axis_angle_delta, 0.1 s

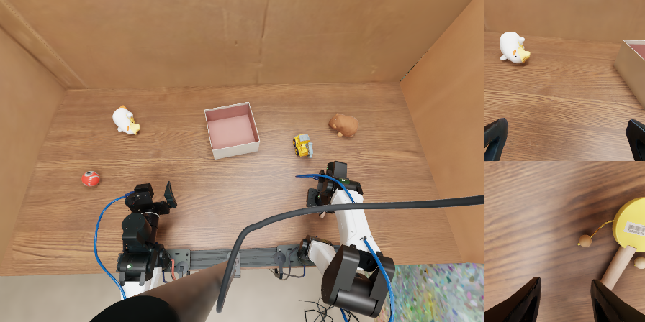R 170 -299 51, 4 1 -100, -24 -97 -2, 40. L 227 255 149, 96 5 -29, 7 -100 6, 93. Camera 5 -16 893, 38 -3 -92, -4 -100 1

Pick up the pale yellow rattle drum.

right position: -0.3 -1.7 1.5; rotation: -0.10 -0.29 -0.95 7.7; gripper: 3.9
left position: 0.0 0.0 0.0
